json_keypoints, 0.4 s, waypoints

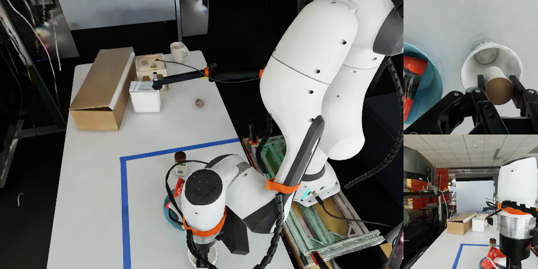R 386 178 149, 0 -2 -100, 26 96 -2, 34. Camera 453 439 919, -16 -65 -74, -97 24 0
{"arm": {"points": [386.2, 180.5, 268.8, 378.8, 152.3, 149.3, 393.0, 204.1, 148.3]}}

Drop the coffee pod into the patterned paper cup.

{"arm": {"points": [384.9, 176.6, 213.7, 382.5, 166.8, 93.7, 388.0, 186.1, 93.7]}}
